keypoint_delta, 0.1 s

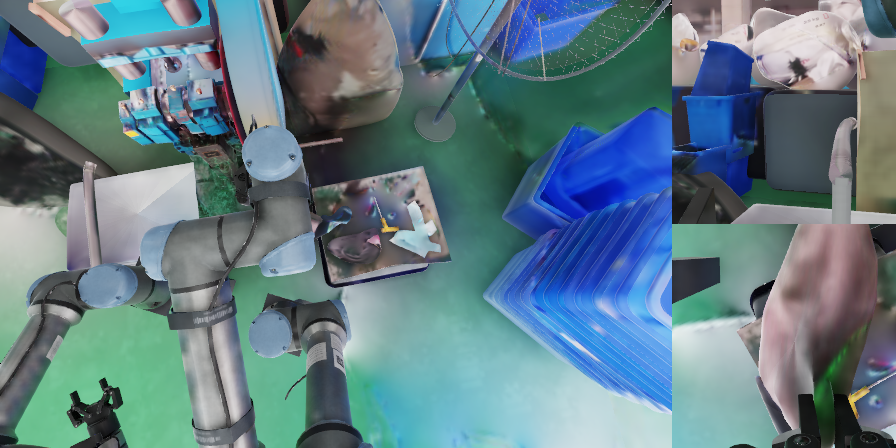R -83 683 174, 0 100 0, 20 0 98, 10. L -785 1055 -300, -40 -15 90, 91 0 41, 87. Camera 1118, 0 98 20, 100 0 0

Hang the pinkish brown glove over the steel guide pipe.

R418478491504500509497500491 L500500500
